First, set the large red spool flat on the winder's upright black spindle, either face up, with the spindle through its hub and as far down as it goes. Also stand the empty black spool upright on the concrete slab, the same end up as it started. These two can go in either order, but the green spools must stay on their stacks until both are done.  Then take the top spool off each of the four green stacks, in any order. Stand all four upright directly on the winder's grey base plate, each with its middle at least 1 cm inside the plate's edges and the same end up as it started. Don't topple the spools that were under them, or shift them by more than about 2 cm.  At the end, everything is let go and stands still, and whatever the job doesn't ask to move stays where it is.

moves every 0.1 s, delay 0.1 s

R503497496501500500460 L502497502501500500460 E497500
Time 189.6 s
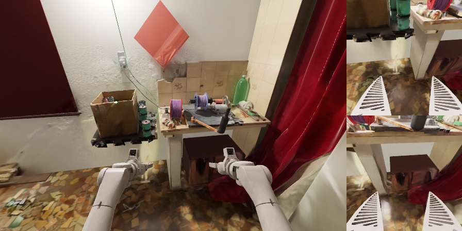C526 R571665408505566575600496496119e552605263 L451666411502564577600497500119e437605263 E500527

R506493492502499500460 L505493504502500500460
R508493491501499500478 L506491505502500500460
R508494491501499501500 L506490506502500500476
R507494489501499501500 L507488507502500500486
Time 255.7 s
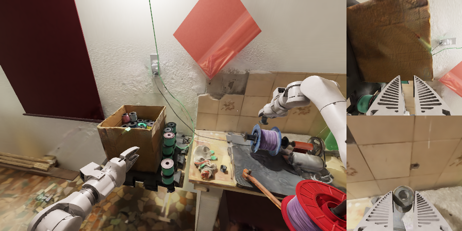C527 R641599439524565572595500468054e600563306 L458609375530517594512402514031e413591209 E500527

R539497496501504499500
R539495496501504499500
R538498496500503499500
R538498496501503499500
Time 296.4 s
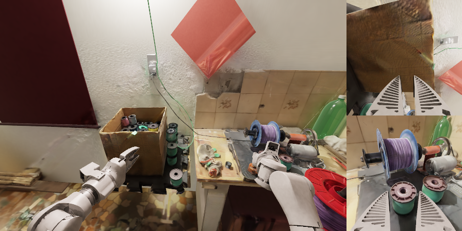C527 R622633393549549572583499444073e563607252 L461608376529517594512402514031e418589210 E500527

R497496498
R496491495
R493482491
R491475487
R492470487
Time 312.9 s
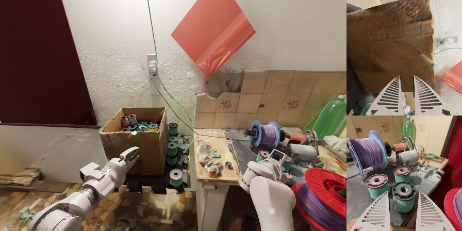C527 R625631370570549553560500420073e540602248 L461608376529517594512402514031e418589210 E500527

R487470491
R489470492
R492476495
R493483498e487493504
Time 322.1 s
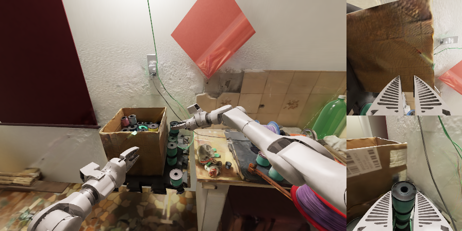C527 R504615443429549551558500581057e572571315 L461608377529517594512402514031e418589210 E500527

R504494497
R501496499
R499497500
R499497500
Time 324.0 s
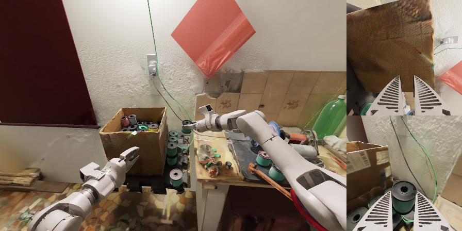C527 R525611437447548570580500560058e584586298 L461608377529517594512402514031e418589210 E500527

R529508483499514500500
R527506483499513500500
R527506483499513500500
R527505484499514501500
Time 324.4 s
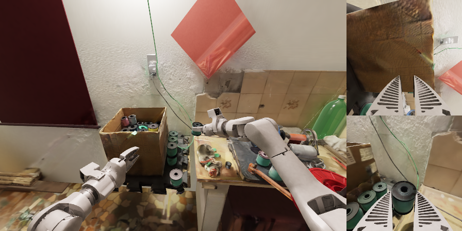C527 R540612432464548580591499542058e583594288 L461608377529517594512402514031e418589210 E500527

R526505484499514501500
R526504484499514501500
R527503485500514500500
R528503485500514500500
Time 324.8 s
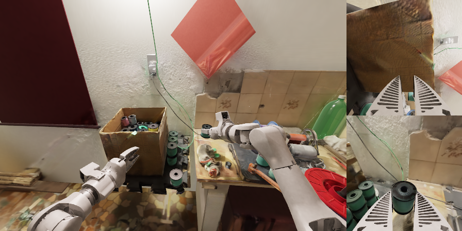C527 R553612427481548585598500521058e576599280 L461608377529517594512402514031e418589210 E500527

R530503486500514500500
R531502486500514500500
R531502486500515501500
R531502487500515501500
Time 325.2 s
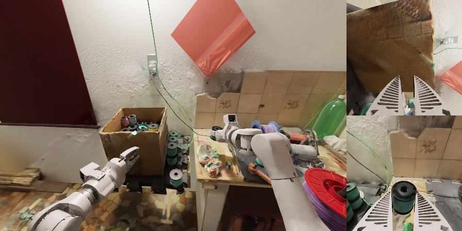C527 R566613421500548588600500501057e569602275 L461608377529517594512402514031e418589210 E500527

R530502487499514501500e484502493
R532501487499514500500e486501494
R531500487500514500500
R531500487500515500500
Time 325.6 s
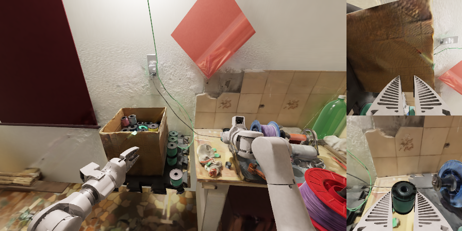C527 R580613416518549585598500480057e561603272 L461608377529517594512402514031e418589210 E500527

R532500488501515500500
R531499488501515501500
R531506488501515501500
R529511489501514500500
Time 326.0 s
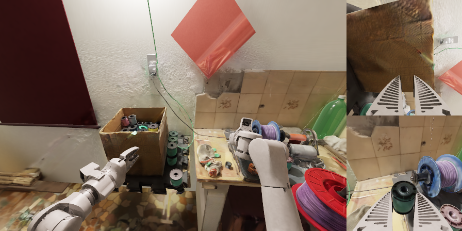C527 R594614411536549580591500459057e554602270 L461608377529517594512402514031e418589210 E500527

R523522491500510500500
R515527494500507500500
R509519496500504500500
R503516499
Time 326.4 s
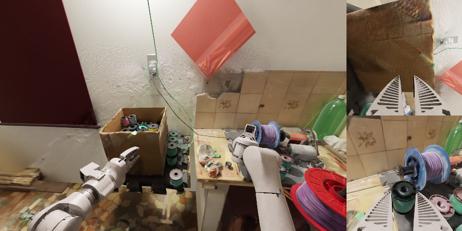C527 R602622407545549574585500448057e552603267 L461608376529517594512402514031e418589210 E500527

R501516500
R501516500
R500512501
R500508501
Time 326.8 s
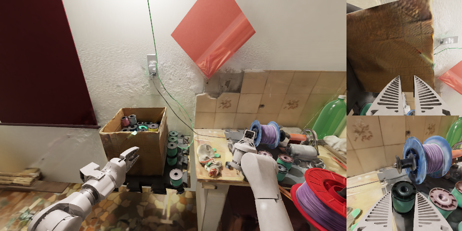C527 R603629407546549574585501447057e552603265 L461608376529517594512402514031e418589210 E500527

R500506501
R500505501
R500504501
R500504501
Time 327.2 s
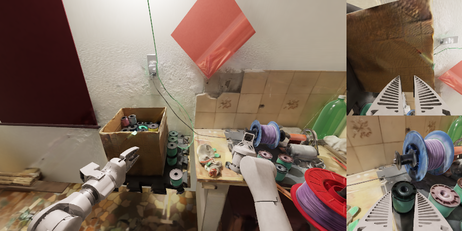C527 R603632407546549574585501447057e552604264 L461608376529517594512402514031e418589210 E500527

R500504501
R499503501
R499503501
R499502501
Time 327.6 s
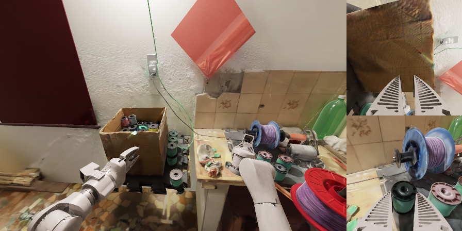C527 R603634407546549574585501447057e552604263 L461608376529517594512402514031e418589210 E500527

R499502500
R499502500
R499502500
R499502500
R499502500
R499502500
R499502500
R499502500
R499502500
R499502500
R499502500
R499502500
R499502500499500500517
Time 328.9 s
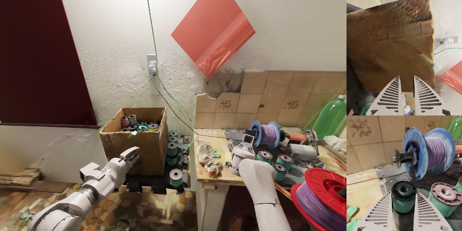C527 R603634407546548574585501447057e553604263 L461608377529517594512402514031e418589210 E500527

R499502500499500500517
R499500500500500500511
R500498501
R500498501
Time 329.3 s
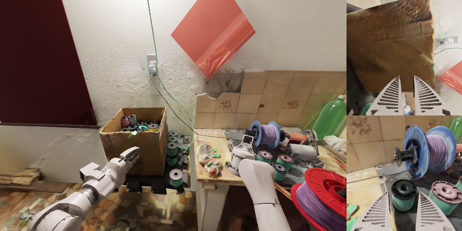C527 R603635407546549574585500447073e552604263 L461608377529517594512402514031e418589210 E500527

R500498501
R500498501
R498493497
R496487494
R492478487
R488469483
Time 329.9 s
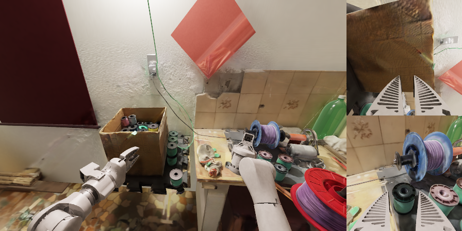C527 R602630406547548574584501446073e551604263 L461608377529517594512402514031e418589210 E500527

R485462481
R484458480
R485459482
R485461485e477490507
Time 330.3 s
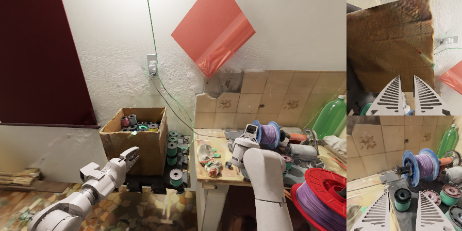C527 R598614398547549574584500446073e546602263 L461608377529517594512402514031e418589210 E500527

R488471489e480491506
R491481493
R496491497
R498497499
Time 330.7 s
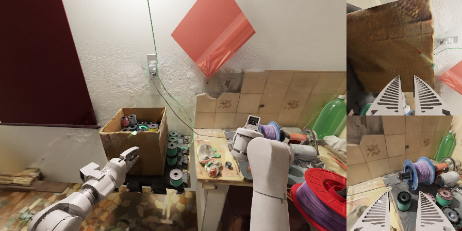C527 R594604394546549574585501447073e540599265 L461608377529517594512402514031e418589210 E500527

hold
hold
hold
hold
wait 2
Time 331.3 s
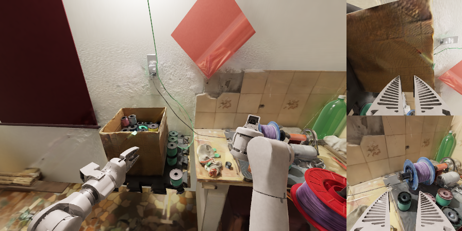C527 R594603394546549574585501447073e540599265 L461608377529517594512402514031e418589210 E500527

hold
hold
hold
hold
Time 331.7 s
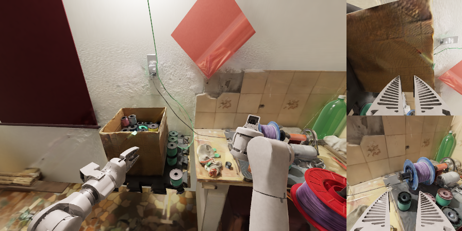C527 R594603394546549574585501447073e540599265 L461608377529517594512402514031e418589210 E500527

hold
hold
hold
hold
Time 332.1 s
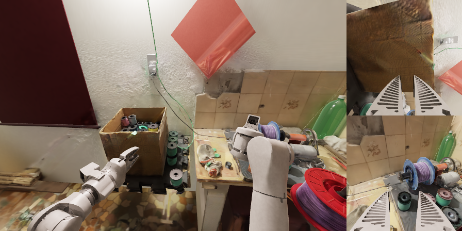C527 R594603394546549574585501447073e540599265 L461608377529517594512402514031e418589210 E500527

done
